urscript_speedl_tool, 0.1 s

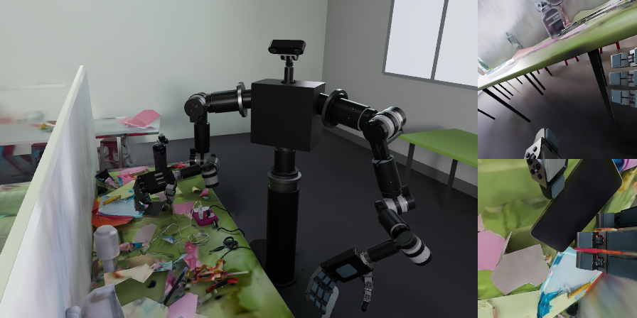R -374 767 1464, -2 95 33, 97 9 -22, 42, tips -106 -56 137, -129 -134 123, -81 -126 131, -58 -144 124. L 372 892 990, -12 33 -94, -98 9 16, 114, tips -111 41 144, -161 175 130, -135 196 130, -109 215 121. Base. Camera 878, 0 34 94, 100 0 0

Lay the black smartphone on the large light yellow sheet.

speedl(in_tool([0.020, -0.035, -0.099, 0.03, 0.05, -0.06]), a=5) # right
rq_move(166) # right
set_thumb([0.000, 0.000, 0.000]) # right
set_index([0.000, 0.000, 0.000]) # right
set_middle([0.000, 0.000, 0.000]) # right
set_ring([0.000, 0.000, 0.000]) # right
speedl(in_tool([0.000, 0.000, 0.000, 0.00, 0.00, 0.00]), a=5) # left
rq_move(0) # left
set_thumb([0.000, 0.000, 0.000]) # left
set_index([0.000, 0.000, 0.000]) # left
set_middle([0.000, 0.000, 0.000]) # left
set_ring([0.000, 0.000, 0.000]) # left
set_base([0.000, 0.000, 0.00])
